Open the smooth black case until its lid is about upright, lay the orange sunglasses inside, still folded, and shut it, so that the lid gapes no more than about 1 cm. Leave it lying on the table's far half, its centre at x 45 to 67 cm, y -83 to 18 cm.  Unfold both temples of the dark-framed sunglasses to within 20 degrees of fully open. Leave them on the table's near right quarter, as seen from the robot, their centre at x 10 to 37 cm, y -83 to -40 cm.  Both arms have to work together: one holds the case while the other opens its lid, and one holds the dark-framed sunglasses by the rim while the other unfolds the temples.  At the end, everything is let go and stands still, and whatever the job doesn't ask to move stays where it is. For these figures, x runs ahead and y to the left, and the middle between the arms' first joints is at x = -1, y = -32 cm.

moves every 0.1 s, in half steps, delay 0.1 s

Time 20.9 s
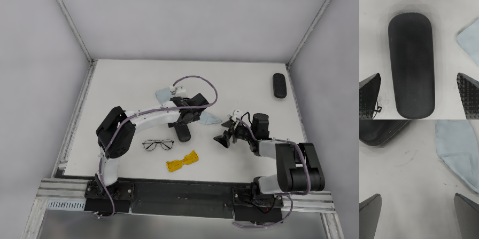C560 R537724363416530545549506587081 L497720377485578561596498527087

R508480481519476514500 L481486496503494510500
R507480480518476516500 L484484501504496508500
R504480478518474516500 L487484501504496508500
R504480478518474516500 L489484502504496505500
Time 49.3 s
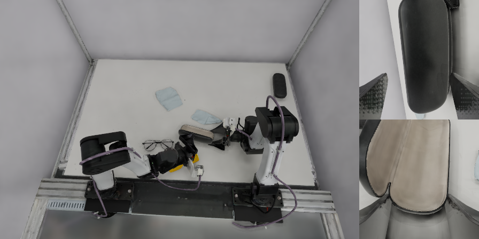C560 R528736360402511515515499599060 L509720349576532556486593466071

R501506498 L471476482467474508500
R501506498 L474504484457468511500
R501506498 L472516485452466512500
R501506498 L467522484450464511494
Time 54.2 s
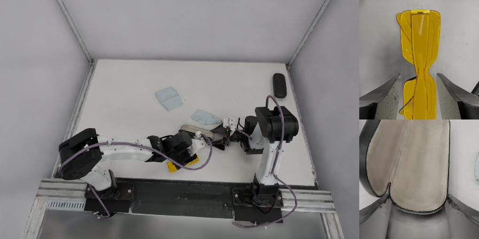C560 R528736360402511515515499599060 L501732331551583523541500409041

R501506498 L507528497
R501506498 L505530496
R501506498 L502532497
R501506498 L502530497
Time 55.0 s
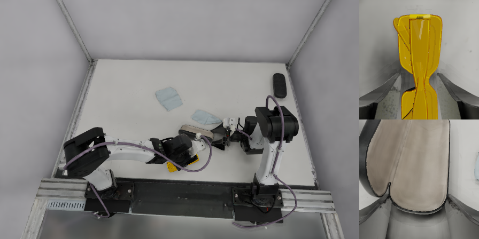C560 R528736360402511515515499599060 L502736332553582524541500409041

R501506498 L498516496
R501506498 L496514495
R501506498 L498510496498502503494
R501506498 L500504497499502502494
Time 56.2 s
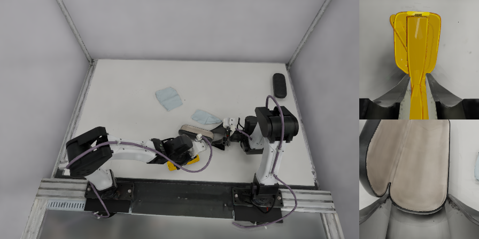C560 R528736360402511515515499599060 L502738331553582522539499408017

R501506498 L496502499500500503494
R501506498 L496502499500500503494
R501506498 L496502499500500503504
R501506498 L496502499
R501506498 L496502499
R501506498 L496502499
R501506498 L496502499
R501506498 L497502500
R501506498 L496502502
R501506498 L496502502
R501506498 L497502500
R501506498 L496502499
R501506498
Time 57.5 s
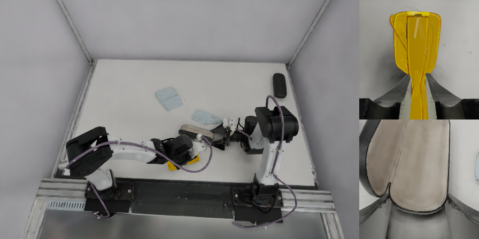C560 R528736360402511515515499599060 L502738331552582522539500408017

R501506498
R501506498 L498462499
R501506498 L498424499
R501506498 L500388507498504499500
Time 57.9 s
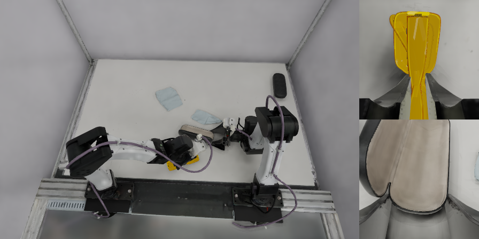C560 R528736360402511515515499599060 L501737331550584522540501408016

R501506498 L511358515497508490500
R501506498 L524368545496520482504
R501506498 L527392569491530479500
R501506498 L523430561488534482500
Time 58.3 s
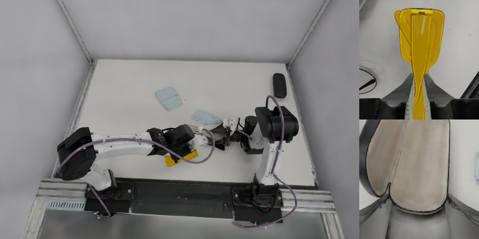C560 R528736360402511515515499599060 L499723336546586521537502407011

R501506498 L526452560486544482500
R501506498 L534464559484552481500
R501506498 L539464552486548478500
R501506498 L540458568489548475500
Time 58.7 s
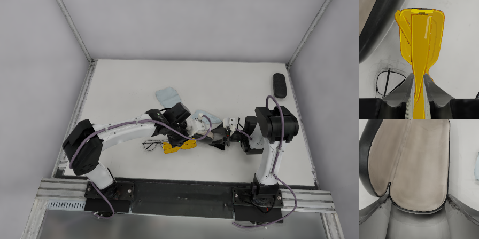C560 R528736360402511515515499599060 L498720346547588506524494403011

R501506498 L538454574491552474500
R501506498 L539454565491546474500
R501506498 L537456571491548474500
R501506498 L531460567489550477500
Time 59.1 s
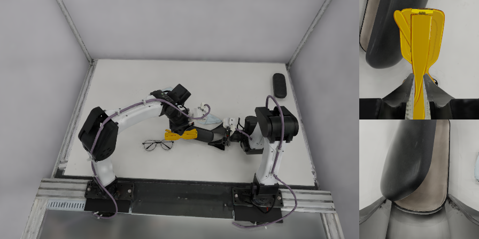C560 R528736360402511515515499599060 L499718359548588492506487401011

R501506498 L532458555489546477500
R501506498 L544476552486544478500
R501506498 L554492539484544481500
R501506498 L557488524487536481500
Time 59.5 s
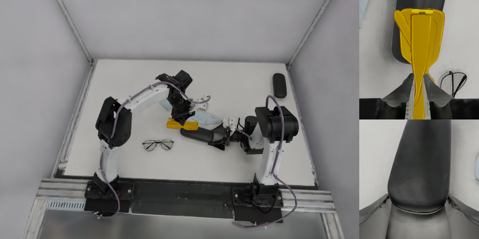C560 R528736360402511515515499599060 L501718370545586479487483402011

R501506498 L564500504490524480500
R501506498 L560502479491512481500
R501506498 L571494477494506478500
R501506498 L574488487498504476500
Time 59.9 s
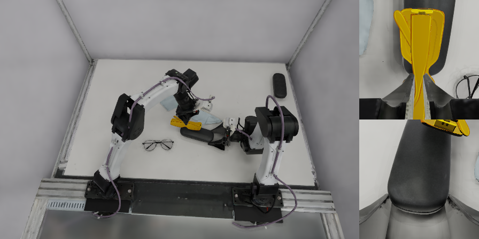C560 R528736360402511515515499599060 L505723372541586469476478405011

R501506498 L576490490498502476500
R501506498 L572488500499498474500
R501506498 L572490500499496474500
R501506498 L572492500499498474500
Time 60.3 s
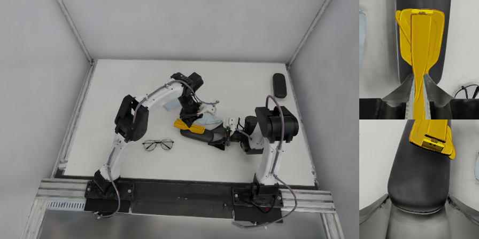C560 R528736360402511515515499599060 L509725370540586468474477406011

R501506498 L571492497498498476500
R501506498 L568494497498498476500
R501506498 L570496496498498476500
R501506498 L571500494498500476500
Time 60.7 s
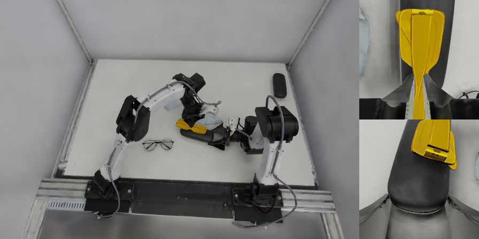C560 R528736360402511515515499599060 L511725370541586469475477406011

R501506498 L571500494498500476500
R501506498 L566500493496500478500
R501506498 L563498494496502478500
R501506498 L561498494498502476500
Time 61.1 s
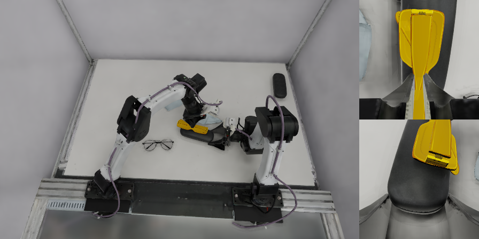C560 R528736360402511515515499599060 L513726370541586469476477406011

R501506498 L560496496498502476500
R501506498 L558496495498502476500
R501506498 L555496495496502478500
R501506498 L551496495498502479500
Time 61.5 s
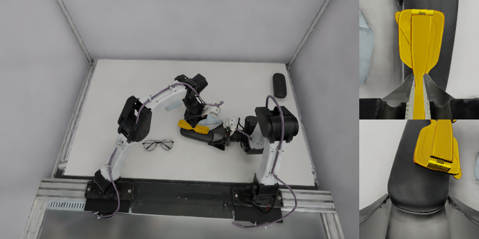C560 R528736360402511515515499599060 L514726370542585469476478406011

R501506498 L542494496497502480500
R501506498 L537494497497502483500
R501506498 L524494498498502489500
R501506498 L510496500497500493500
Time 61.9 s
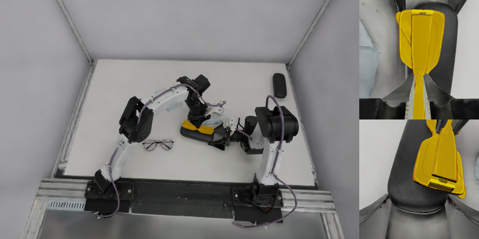C560 R528736360402511515515499599060 L519726369547582468474479406011

R501506498 L504496501
R501506498 L502496501
R501506498 L502496501
R501506498 L502496501
R501506498
R501506498
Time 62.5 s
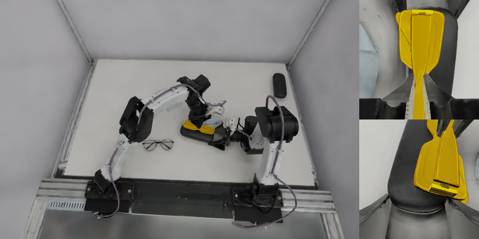C560 R528736360402511515515499599060 L520726369549581468474479406011

R501506498
R501506498
R501506498
R501506498
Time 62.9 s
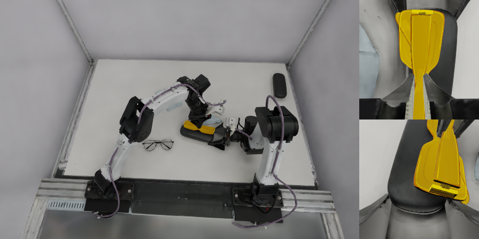C560 R528736360402511515515499599060 L520726369549581467474478406011

R501506498
R501506498 L472488515503498500500
R501506498 L447478526504496501500
R501506498 L443476528504494501500
R501506498 L418480539510482503500
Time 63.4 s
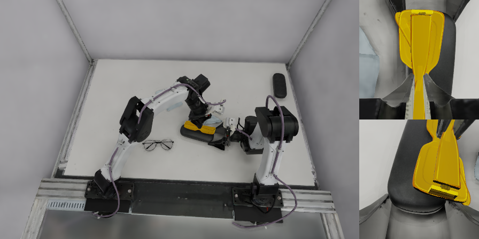C560 R528736360402511515515499599060 L521726369551579466472477407011

R501506498 L392480551519470508500
R501506498 L385480553522466511500
R501506498 L380482564525458513500
R501504498 L387482569529454511500
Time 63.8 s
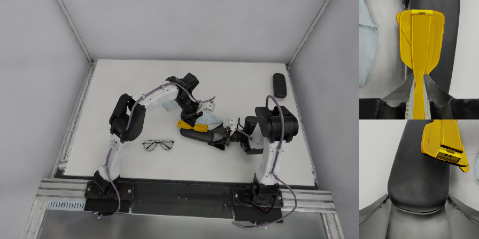C560 R528736360402511515515499599060 L511726372556578471480478405011

R500504497 L401480562529458511500
R501504496 L396476566531456512500
R502504497 L394476572532454511500
R501504498 L398482562529456511500
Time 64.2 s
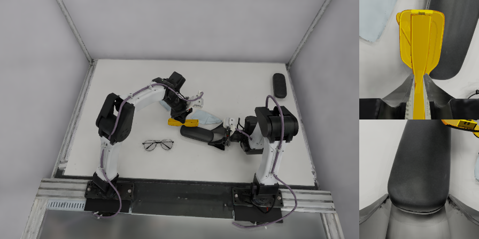C560 R528736360402511515515499599060 L500727377559579485496484401011

R501504498 L408498557526460511500
R502504497 L427512551525466510500
R500504497 L439520540522472511500
R500504497 L448522534519478511500
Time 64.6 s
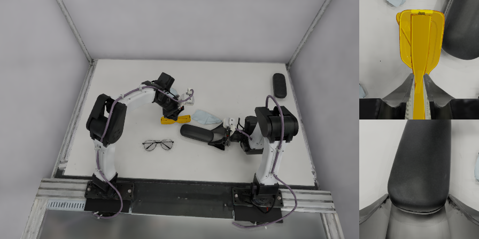C560 R528736360402511515515499599060 L492730382560580497509490401011

R501504496 L457514533517482510500
R502504497 L459510530516484512500
R501504496 L460512525513486512500
R500504497 L456516520511486513500
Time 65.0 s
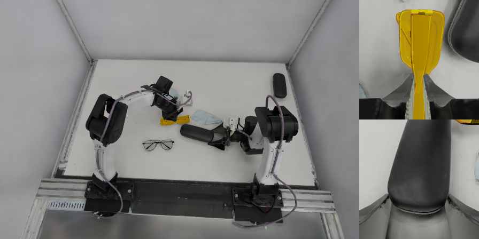C560 R528736360402511515515499599060 L491733384561579501511493401011

R501504498 L456518517509486514500
R501504498 L454524516507486515500
R501504498 L453526513506486516500
R501504498 L453528513506486516500
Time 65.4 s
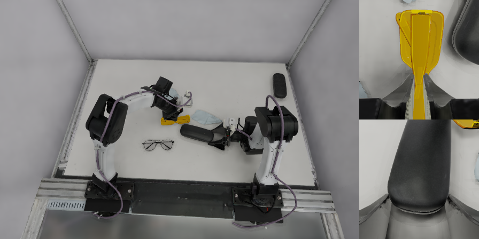C560 R528736360402510515515499599060 L492734384562578503511495401011

L452528512503486517500
L451528509503486517500
L450526508502486518500
L450526508502486518500
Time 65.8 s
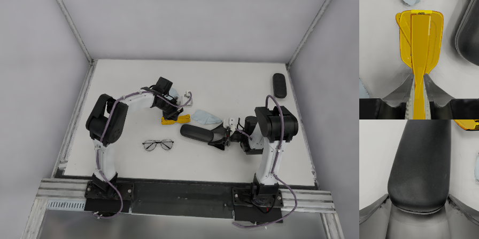C560 R528736360402510515515499599060 L492734385563578504511496401011

L448526507502486518500
L448526507502486518500
L449526505502486518500
L456520503500488517500
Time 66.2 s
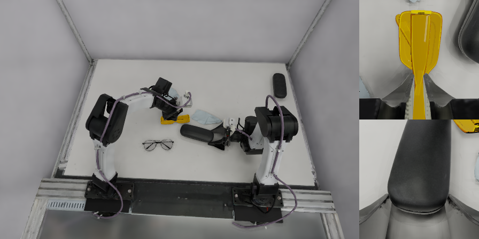C560 R528736360402510515515499599060 L491735386563578506512497401011

L463516500500490517500
L464516499500490517500
L464516499500490517500
L464516499500490517500
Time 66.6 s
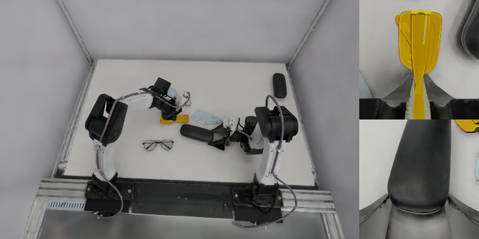C560 R528736360402510515515499599060 L491735386563578507514498401011

L468514499498492516500
L472514497498494516500
L475514497497494515500
L477514498498494513500
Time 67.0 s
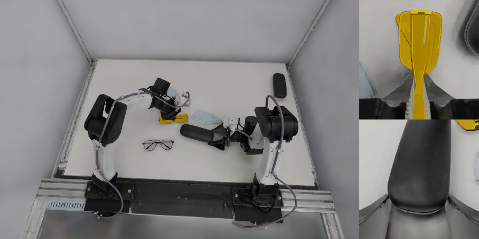C560 R528736360402510515515499599060 L490736386562578508515498401011

L477514498498496513500
L477512498498496513500
L477512498498496513500
L480512498499496512500
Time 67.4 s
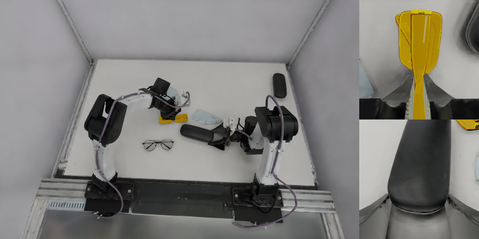C560 R528736360402510515515499599060 L489736386561579508515499401011

L480512498497496510500
L478512496497496510500
L480512498497496510500
L480512498497496510500
L481512496497496510500
L481512496499496512500
L481512496497496510500
L481512496497496510500
L481512496497496510516
L481512496497496510516
L484510496499498509513
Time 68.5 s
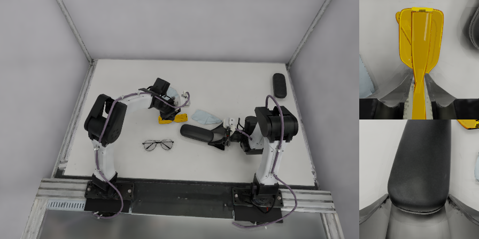C560 R528736360402510515515499599060 L488737387559580509517499401019

L499504494
L502502494
L502502494
L502502494
L503468492
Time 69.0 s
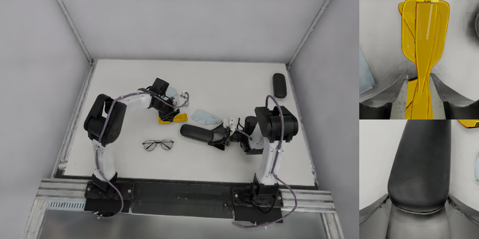C560 R528736360402510515515499599060 L486737387557581510518499402026

L503432492
L530410472499508502529
L564386460504516498529
L601388459513532489532
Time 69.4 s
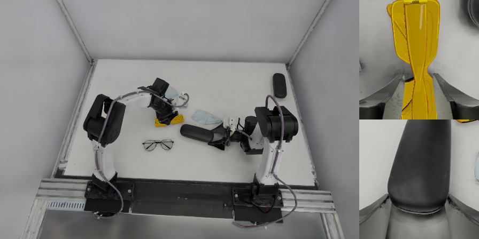C560 R528736360402510515515499599060 L482737383551586505520494402033

L597394481518528481512
L596414483518534478509
L574430497517526480500
L585432495518534478508
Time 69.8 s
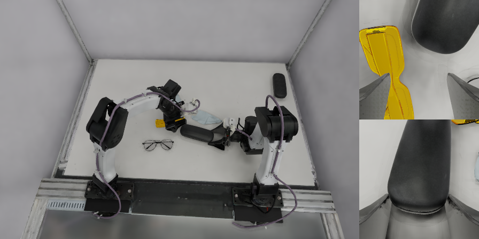C560 R528736360402510515515499599060 L491731374546589497507493400065

L599434490519538477508
L604440486518542476506
L587448496515532476500
L577456499512528477505
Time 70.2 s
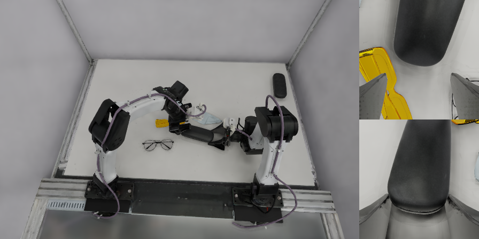C560 R528736360402510515515499599060 L496728370545589493494496400073

L572460500511524478505
L576458500511524478500
L579456500510524475500
L576456500510522475500
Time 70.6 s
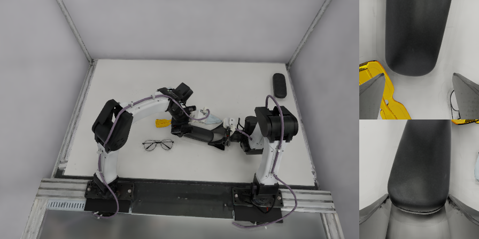C560 R528736360402510515515499599060 L500728367543590489484496401077

L571456504509520477500
L570456506508518476500
L573456505509518474500
L568456505509518474500
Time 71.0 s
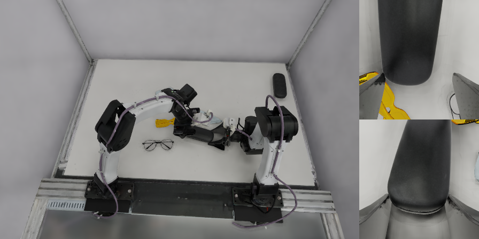C560 R528736360402510515515499599060 L503728365542590487478497403077

L563456506508514476500
L560456509508512476500
L559456510506510475500
L558458512507510473500
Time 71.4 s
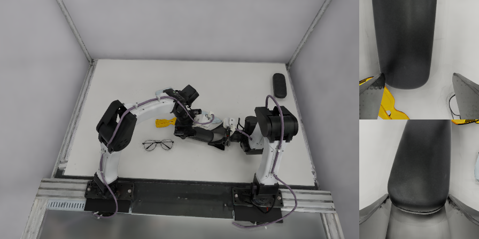C560 R528736360402510515515499599060 L504728364541590486475497403077

L559458513507508473500
L555460513506508475500
L546468508505506479500
L529480504501504486500
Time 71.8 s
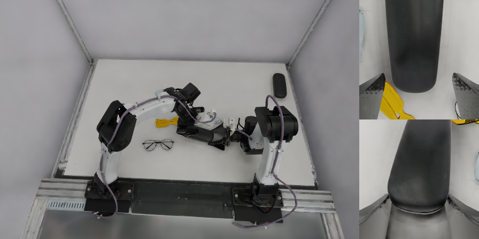C560 R528736360402510515515499599060 L507726365545588487473500404077

L513492499500502493500
L504498498
hold
hold
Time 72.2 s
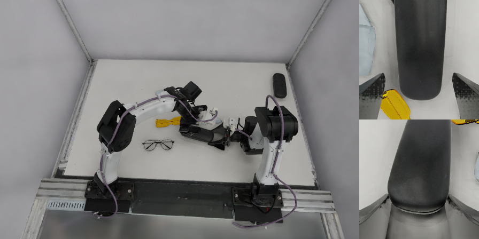C560 R528736360402510515515499599060 L512723366551585487471503404077

L496502499
L494502498
L494502498
L496502499
L496502499
L496502499
L496502499
L496516499
L496528499
L496536499
L496540499
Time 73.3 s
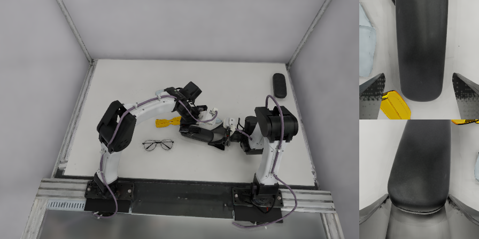C560 R528736360402510515515499599060 L512724366551585487471503404077

L497538500
L498536503
L496538502
L496540502
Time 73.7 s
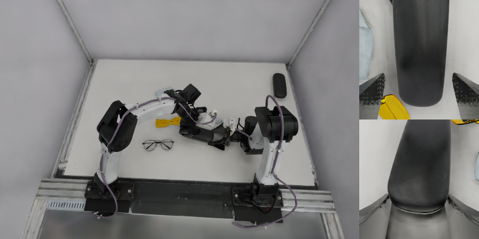C560 R528736360402510515515499599060 L512727366552585488471504404077

L494542501
L496538499
L494532498
L496526499
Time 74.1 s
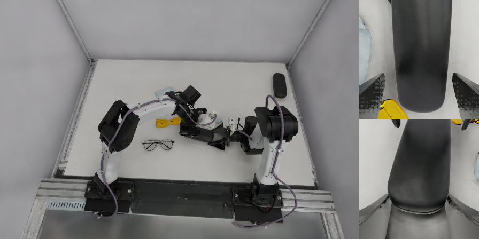C560 R528736360402510515515499599060 L512729366552585488471504404077

L494524498
L494524498
L492524497
L492522497
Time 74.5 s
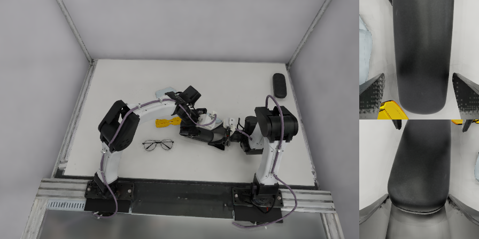C560 R528736360402510515515499599060 L512730366552585488471505404077

L493516500
L496506502
hold
hold
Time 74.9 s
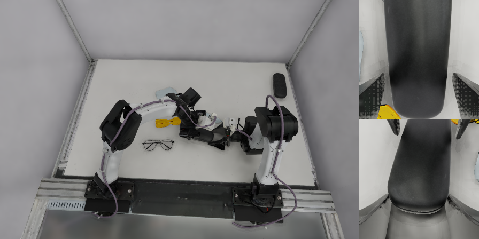C560 R528736360402510515515499599060 L511733366551585487471502404077

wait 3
L500498500500500500460
L500496500500502500460
L500498500500502500460
L500498500500502500460
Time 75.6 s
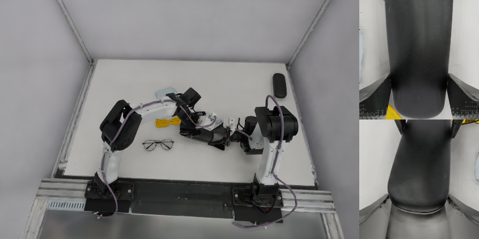C560 R528736360402510515515499599060 L511733366550585487471503404062

L501498498500502500460
L501498498500502500460
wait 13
L500494497516500494490
L500490497533500489490
L496486495546500484490
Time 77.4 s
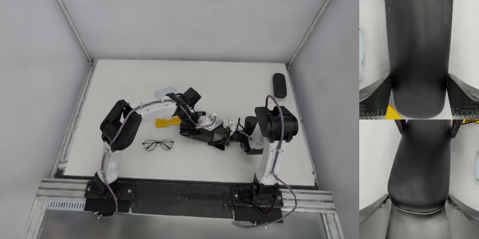C560 R528736360402511515515499599060 L511733366550585487471503404062

L496484495557498482490
L498484496558498480490
L499484494558500480490
L497486493558500480490
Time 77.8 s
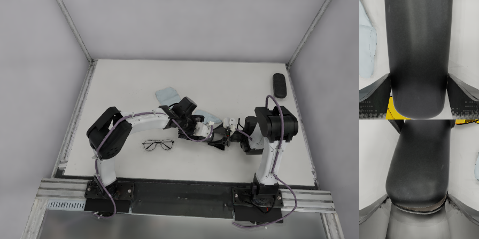C560 R528736360402511515515499599060 L511731365558581510472531409062

L496486492559500483490
L495488489559500483490
L494490488559500483490
L494492488560500482490
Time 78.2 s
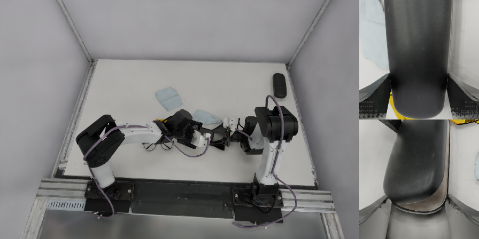C560 R528736360402511515515499599060 L510729363564571530475556421062

L494492488560500482490
L495494486560500482490
L493494485560500482490
L493496485561500480490
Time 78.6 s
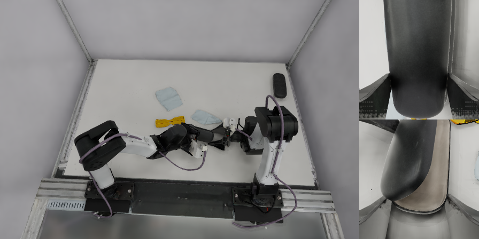C560 R528736360402511515515499599060 L510728361569554548481577440062

L493496485561500480490
L495496486545502486490
R498504496 L495498489526502491490
R496504495 L494500491509502494490
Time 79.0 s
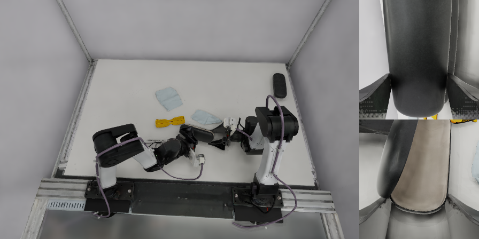C560 R528736361402511516516499599060 L510728360572535560487592462062

R496502495 L494500491
R497504493 L495502489
R497502493 L495502489
R497502493 L494502491
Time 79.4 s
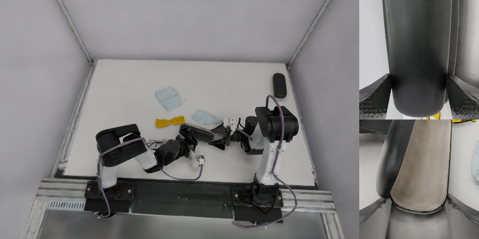C560 R528736361402511517517499599060 L510728360573532561487593466062

R497504493 L496502492
R496504495 L496502492
R498502496 L496502495
R498504496 L498502496
